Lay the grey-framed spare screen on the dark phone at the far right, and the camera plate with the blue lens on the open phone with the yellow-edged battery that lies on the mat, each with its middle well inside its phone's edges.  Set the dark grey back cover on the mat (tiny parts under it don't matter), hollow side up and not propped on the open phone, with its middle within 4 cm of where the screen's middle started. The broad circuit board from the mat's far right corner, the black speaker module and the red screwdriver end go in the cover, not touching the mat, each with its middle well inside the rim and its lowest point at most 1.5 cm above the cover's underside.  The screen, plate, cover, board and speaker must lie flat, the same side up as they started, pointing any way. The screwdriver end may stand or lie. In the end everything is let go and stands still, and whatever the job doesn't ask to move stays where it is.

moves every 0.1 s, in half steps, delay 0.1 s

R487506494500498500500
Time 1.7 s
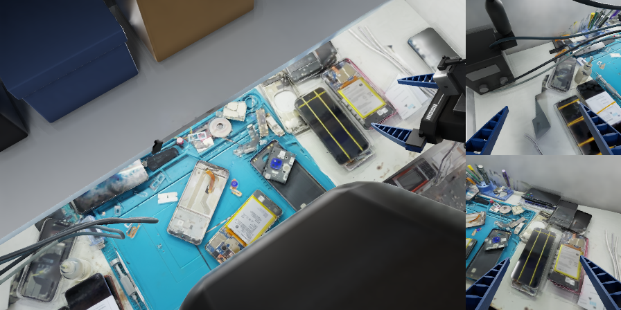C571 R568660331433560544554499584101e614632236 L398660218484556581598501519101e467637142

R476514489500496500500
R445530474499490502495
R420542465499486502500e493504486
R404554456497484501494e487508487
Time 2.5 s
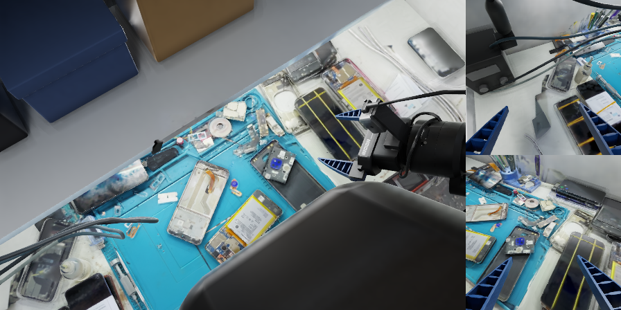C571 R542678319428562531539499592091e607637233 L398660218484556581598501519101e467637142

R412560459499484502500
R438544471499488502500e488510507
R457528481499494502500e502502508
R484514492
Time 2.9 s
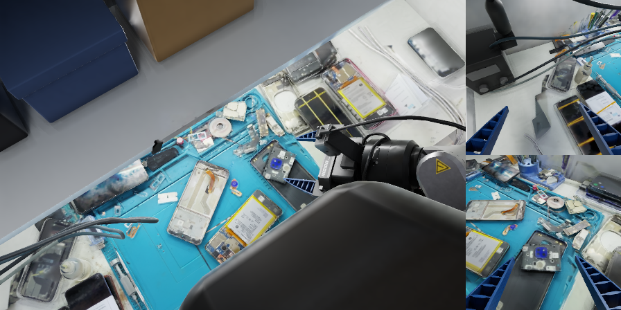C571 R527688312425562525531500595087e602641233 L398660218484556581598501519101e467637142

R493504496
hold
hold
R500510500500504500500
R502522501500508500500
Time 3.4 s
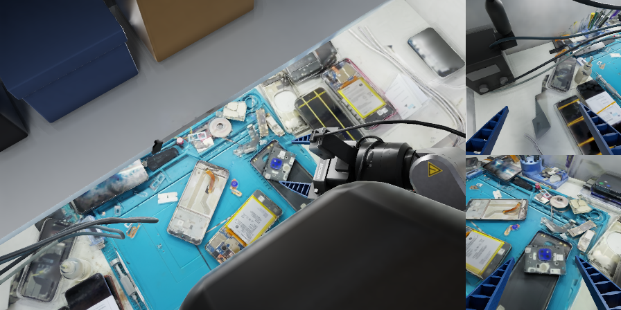C571 R525689312425562524531500595087e602641234 L398660218484556581598501519101e467637142

R502538497499510502500
R502550497500510500500e499496490
R501540496e512492503
R500528493
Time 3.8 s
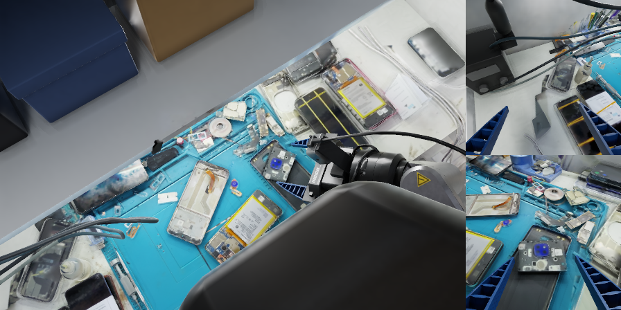C571 R526696312427561530537499593087e601641231 L398660218484556581598501519101e467637142

R499514497498498499471
R501506498499498502471
R503502499500500500483
R503502499498500499488e514492507
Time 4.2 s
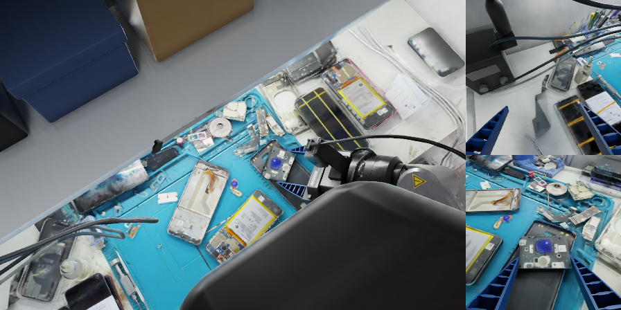C571 R525699312426561529536500593071e602641232 L398660218484556581598501519101e467637142

R503488499498500499488e521488509
R502472497501500498488
R493458488501490498490
R488452482500480500490
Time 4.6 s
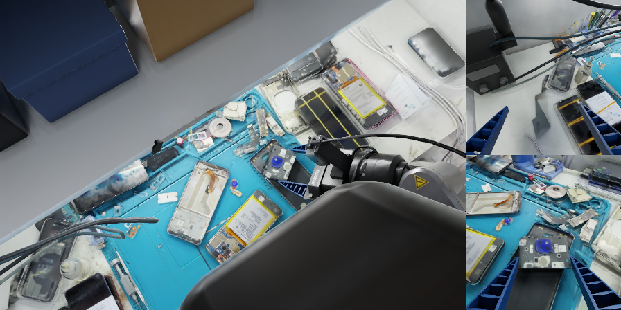C571 R525695311426562528535500594071e605639234 L398660218484556581598501519101e467637142

R478466471502464501490
R471484460502450501490
R469496453500444500490
R466496454500444500490
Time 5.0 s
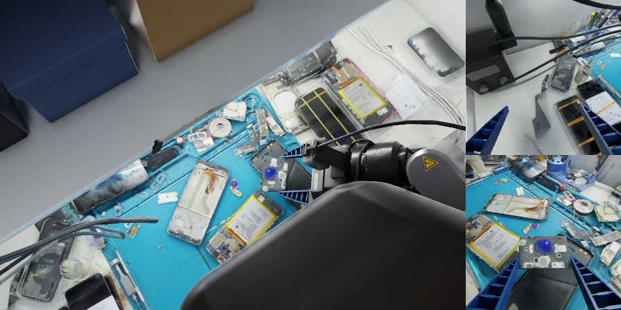C571 R521690303421561506508500600071e610637244 L398660218484556581598501519101e467637142

R464496453500442500490
R464498453500442500490
R464502453500442500490
R464504453502442501490
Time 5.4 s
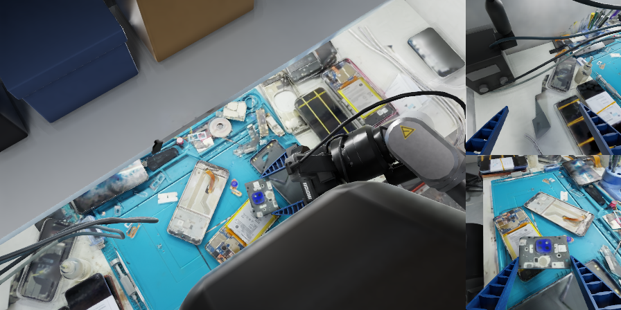C571 R514690293426561473466500594071e609638262 L398660218484556581598501519101e467637142

R466504456502446501490e467494601
R468502458500450500490e463486600
R481504471501464498490
R486502481501476498490
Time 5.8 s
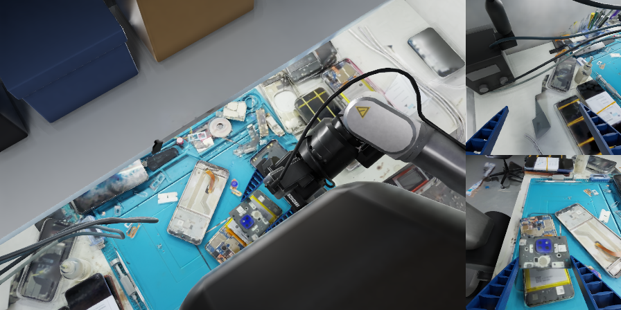C571 R508691283440561449435500576071e602638279 L398660218484556581598501519101e467637142

R494502494501488498490e490488529
R496500499e501488520
hold
hold
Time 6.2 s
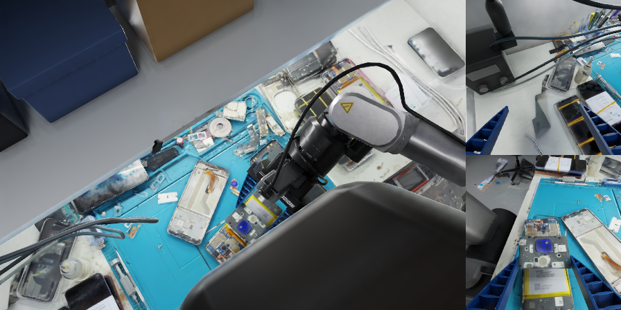C571 R507691282445562444429500570071e600637285 L398660218484556581598501519101e467637142

hold
hold
R500516500
R500532500500502500490
R498536499
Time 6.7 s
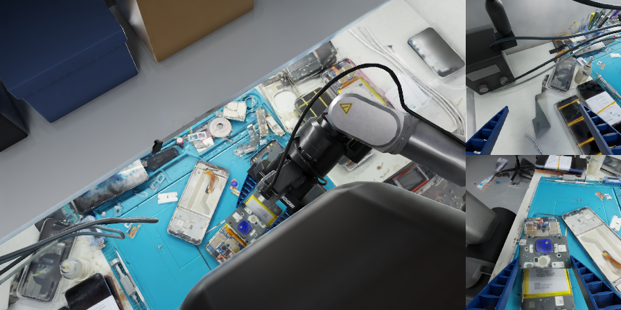C571 R507693282445562444429499570071e600637285 L398660218484556581598501519101e467637142

R499530497e501494510
R499518497497502501514e505486515
R503510499500500500509
R504494501501500498506
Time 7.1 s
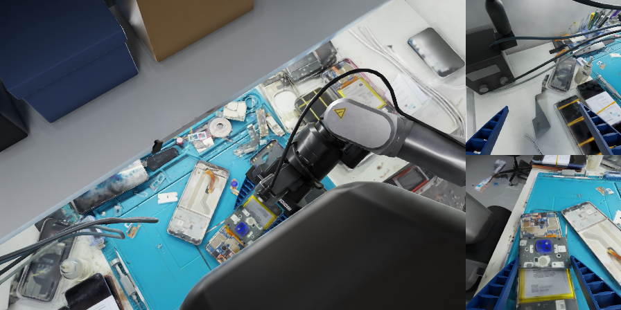C571 R506697282443561445430499571076e599637286 L398660218484556581598501519101e467637142

R507478497
R489462502500496500500
R472454510499492502500e480484542
R433468525497486505508e431496562
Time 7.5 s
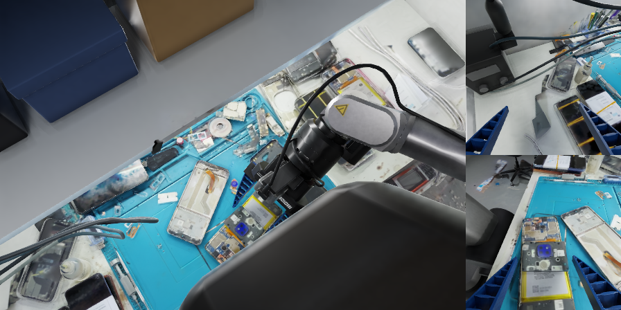C571 R505692282444561443429500570079e597635289 L398660218484556581598501519101e467637142

R408490535494480506508
R393502535492478509510
R394506533492478509506
R424506524494486506505e390482543
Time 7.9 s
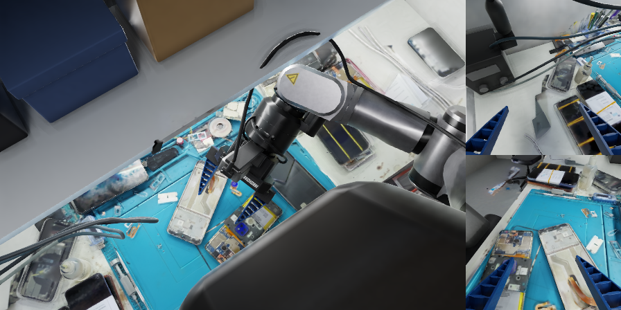C571 R488691288450556433420500560090e578636300 L398660218484556581598501519101e467637142

R448500514496492502500e429474532
R483508511
R493502500
R499500497
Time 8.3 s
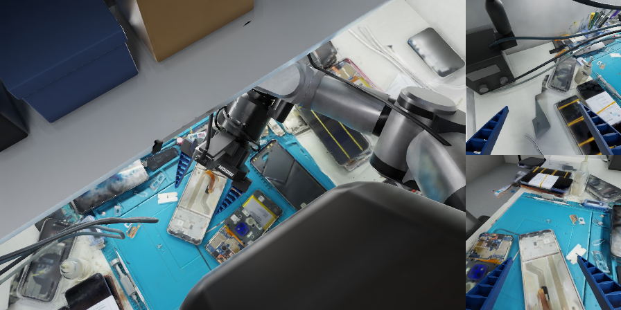C571 R479691291453553430417500556093e564634305 L398660218484556581598501519101e467637142

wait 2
R499520497
R499542497
R501546498
R500538500
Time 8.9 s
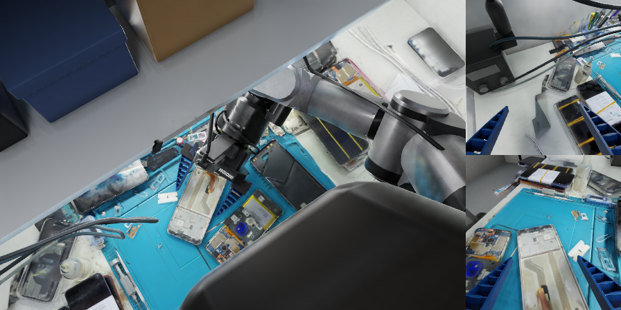C571 R479696291453553429417500555093e562635304 L398660218484556581598501519101e467637142

R500520500500500500473e490490508
R501508498500500500473e498486513
R507508504504498498484
R507506504504500498488
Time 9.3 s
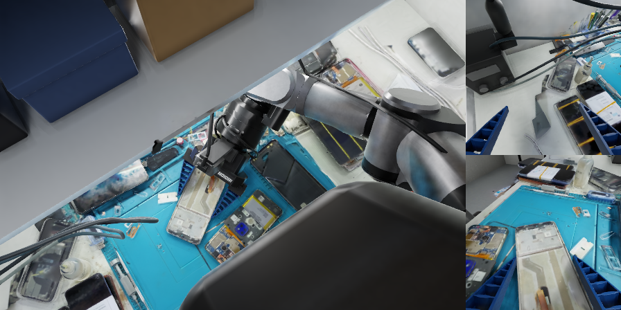C571 R479699290453552429417500555080e560634305 L398660218484556581598501519101e467637142

R507506504501500498488
R507506504501500498488
R504506505
R501506506
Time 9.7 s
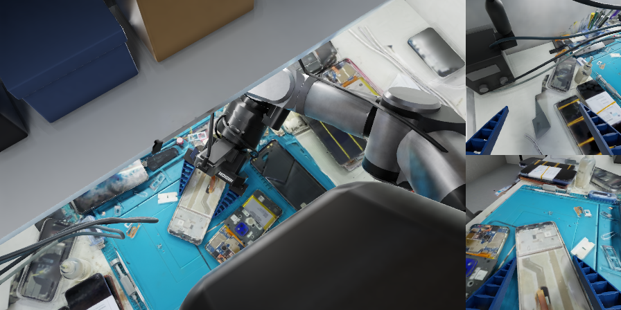C571 R479699290453552428416500555080e560634305 L398660218484556581598501519101e467637142

R501506506
R502506504
R504488505
R503468507
R520454518502510501490
R535450530501520503490
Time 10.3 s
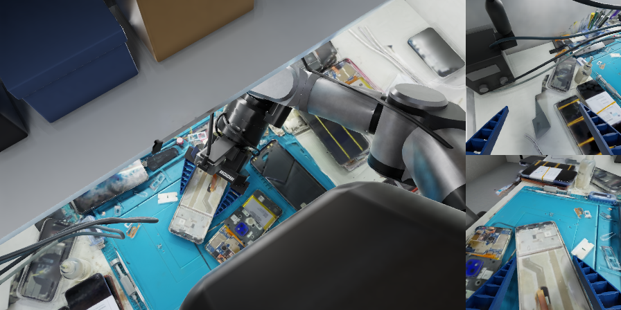C571 R480696291453553430417500556080e564632306 L398660218484556581598501519101e467637142

R572470547500534500490
R589482561500544500490e639468481
R606490565498548499490e641462468
R606490565498548499490
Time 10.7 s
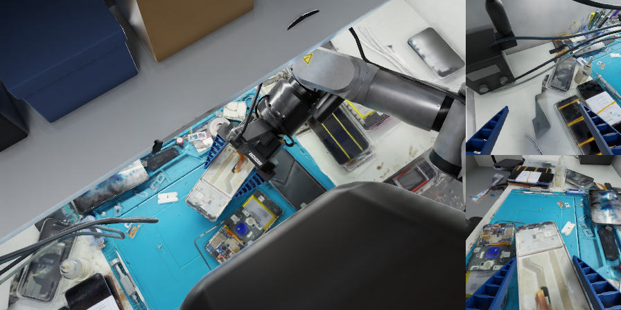C571 R494689302436553444434499575080e587627304 L398660218484556581598501519101e467637142

R608490566498550499490
R608490566499550497490
R608492566499548497490
R606494565498548499490e570470433
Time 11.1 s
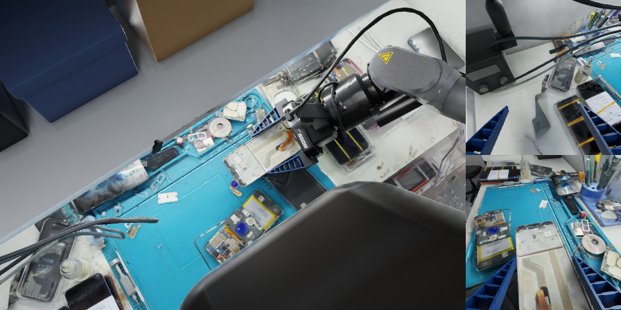C571 R514687317421553470464499593080e609619294 L398660218484556581598501519101e467637142

R606496565498550499490e561478430
R605494566500550500490
R606494565500550500490
R605496566498550499490
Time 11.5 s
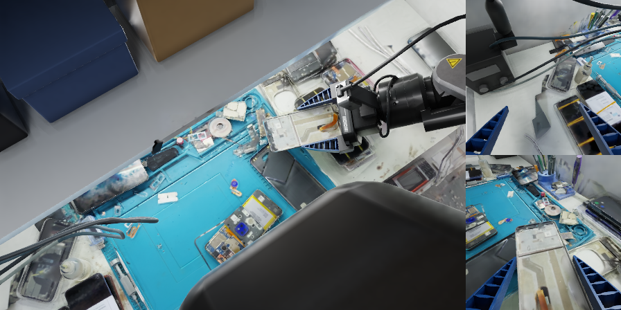C571 R535686331415553499498499600080e620613281 L398660218484556581598501519101e467637142

R605500566498550499490
R605498569499550502490e517504444
R606498567499552502490e511510447
R607498570500552500490
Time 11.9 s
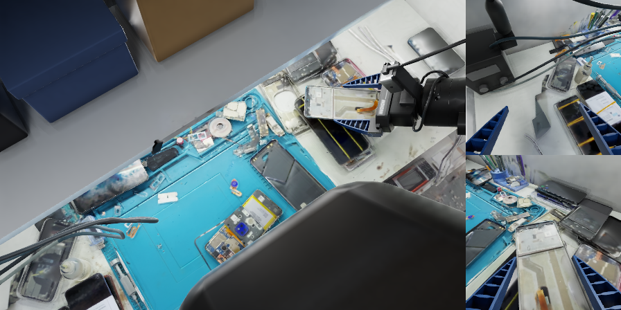C571 R556685345420553528533500594080e625612271 L398660218484556581598501519101e467637142

R604498568500550500490
R603500570500550500490
R604500568500550500490
R604500568501550503490
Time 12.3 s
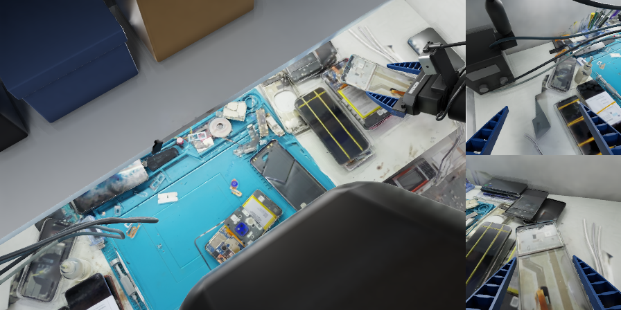C571 R578686359436554555565499576080e626612265 L398660218484556581598501519101e467637142

R604500568501548503490
R603500570502548501490
R595498570502548501490
R589498565500546500490
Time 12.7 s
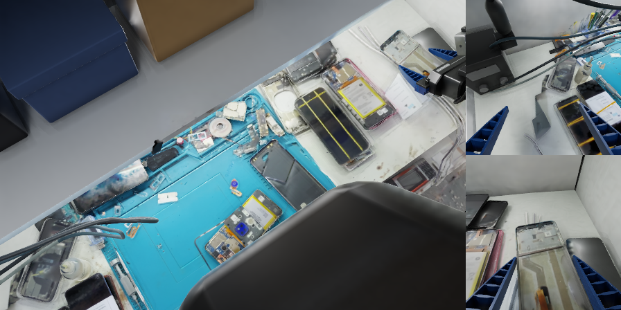C571 R600686373459553574587500549080e626614265 L398660218484556581598501519101e467637142

R560498547500530500490
R537498531502518501490e495506516
R516500515501510503490
R503498507
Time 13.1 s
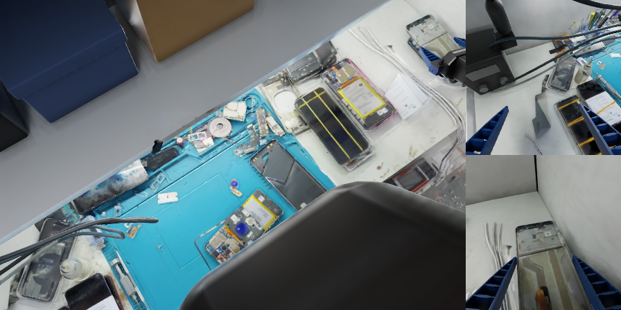C571 R612686381475553581595500530080e625614268 L398660218484556581598501519101e467637142

R496498502
R496498502
R496498502
R496498502
R496498502
hold
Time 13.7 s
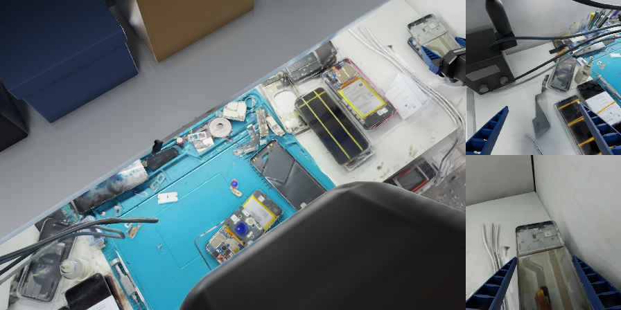C571 R613686382475553581596500529080e625614268 L398660218484556581598501519101e467637142

hold
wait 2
R501504503500504500490
R502510504500510500490
R502522504500512500490
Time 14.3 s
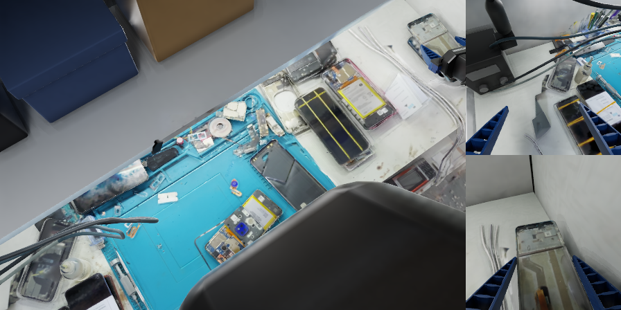C571 R613687382477553582596500526080e625614269 L398660218484556581598501519101e467637142

R501532506500512500490
R499530502500508500490
R501524498
R503514499498500499514
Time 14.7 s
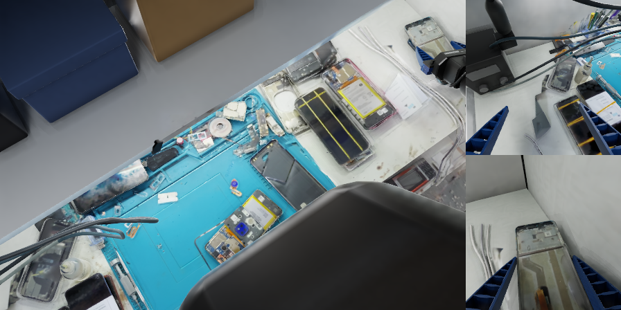C571 R613692383483553583598500520080e623617269 L398660218484556581598501519101e467637142

R501510498498500499510
R500486500500500500506
R502470497
R487458484500498500500
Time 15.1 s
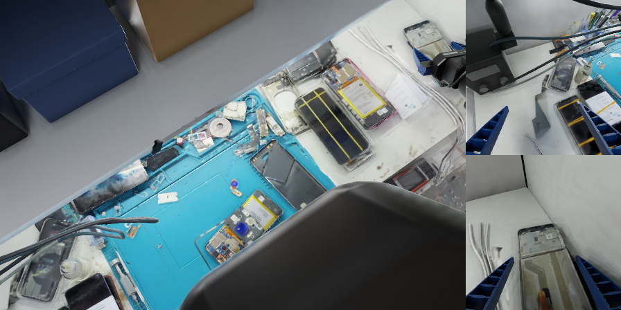C571 R613691383483553583598500520089e624616269 L398660218484556581598501519101e467637142

R472458470499494497500
R440476442498486499500
R419492423497484498500
R405502411497482498500
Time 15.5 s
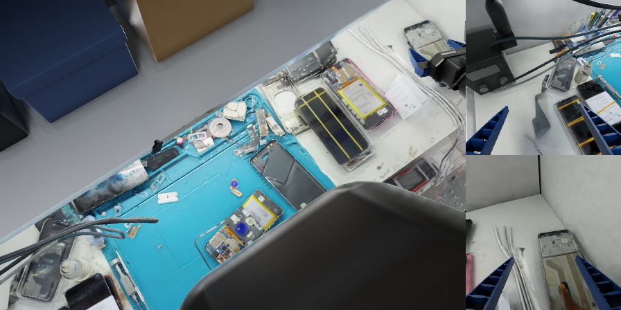C571 R603684376478553582597500526089e628608265 L398660218484556581598501519101e467637142

R402500409497480498500
R403504407497482501500
R403506407497482501500
R402508409497482501500
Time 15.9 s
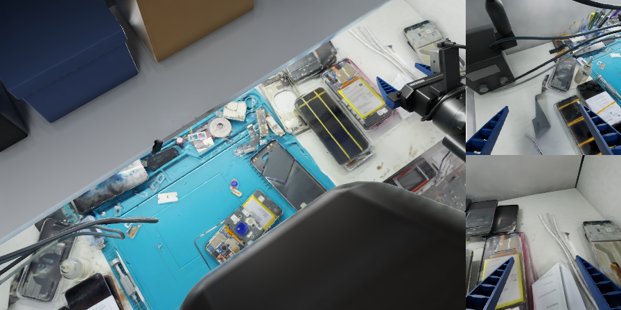C571 R583683359468554578592500538089e630605258 L398660218484556581598501519101e467637142

R401508411497480498500
R402512409497480498500e499500497
R399514410498480499500
R399516410497482501500
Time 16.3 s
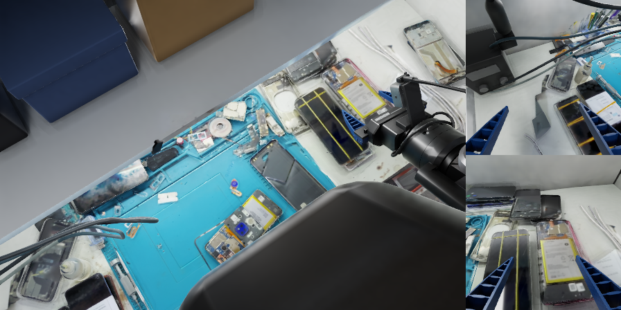C571 R563685341458555572586499551089e630605255 L398660218484556581598501519101e467637142

R395514412497482501500
R395516412497480501500
R394516414497480501500
R401516418499482502500
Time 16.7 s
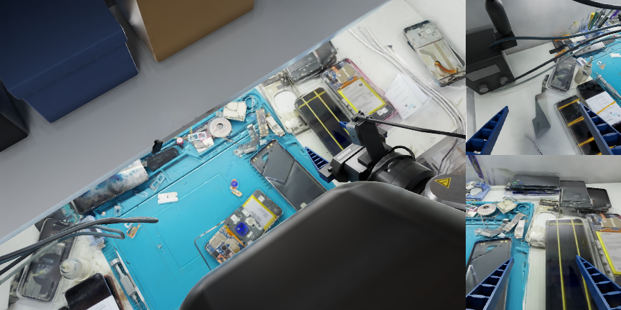C571 R542688323450557565579499562089e628611256 L398660218484556581598501519101e467637142

R403514422499484502500
R429510444499488502500
R452504464498492503500
R481502485
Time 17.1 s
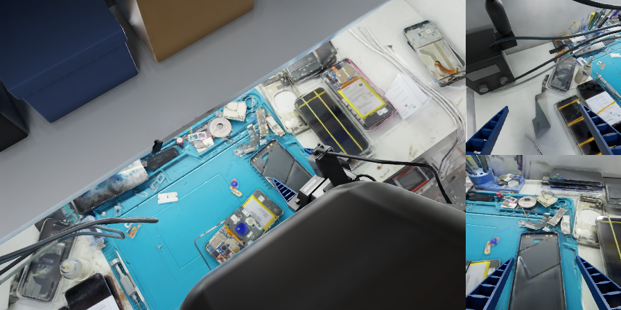C571 R526691310443557559572500570089e624621256 L398660218484556581598501519101e467637142

R492500495
hold
hold
hold
